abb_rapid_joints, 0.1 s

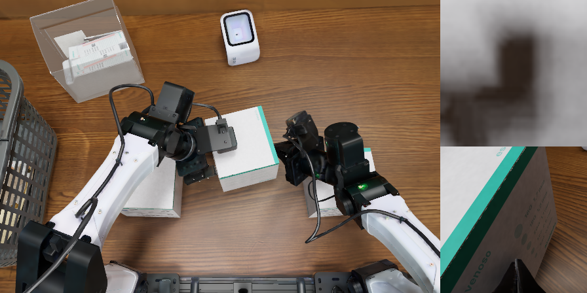R joints 18 72 30 0 -29 1, 291 -70 140, 49 67 -56, 62 -72 -31, 0. L joints -20 89 63 -49 21 53, 280 79 134, 10 -42 -90, -97 -23 0, 79. Camera 30 24 915, 33 3 -94, -1 -100 -4
T_ROB_R: MoveAbsJ [17.8,71.8,30.5,-0.3,-29.0,1.0], vmax, fine, tool0;
T_ROB_R: g_MoveTo 0.0;
T_ROB_L: MoveAbsJ [-20.5,89.2,63.2,-49.2,20.6,53.1], vmax, fine, tool0;
T_ROB_L: g_MoveTo 78.7;

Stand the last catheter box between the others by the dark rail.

T_ROB_R: MoveAbsJ [14.4,79.7,38.9,-7.0,-48.6,-0.4], vmax, fine, tool0;
T_ROB_L: MoveAbsJ [-27.0,77.7,54.9,-40.9,22.8,32.7], vmax, fine, tool0;
T_ROB_L: g_MoveTo 79.7;
